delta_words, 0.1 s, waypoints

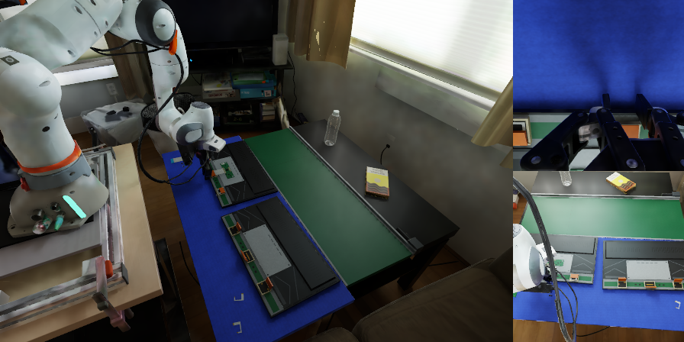R -228 816 910, -7 100 -2, -38 -1 92, 34. Camera 856, 0 66 75, 100 0 0

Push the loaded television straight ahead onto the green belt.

R right 35 away 13 tipnear 1 open 1
